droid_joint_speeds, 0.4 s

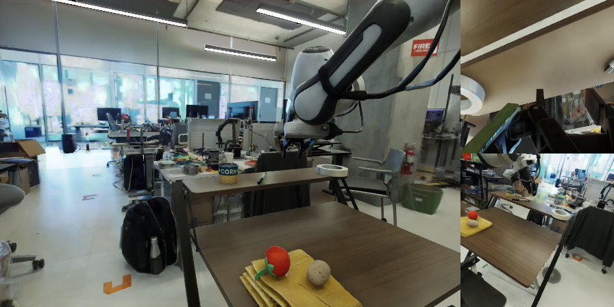R joints 17 55 -20 -76 -7 157 39, 854 7 213, 47 -24 -85, 42 91 -2, 48. Camera 237 499 341, 91 -39 -17, -39 -92 3

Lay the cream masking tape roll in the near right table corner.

[-0.80, -0.02, 0.59, 0.10, 0.06, 0.01, -1.00, 0.46]
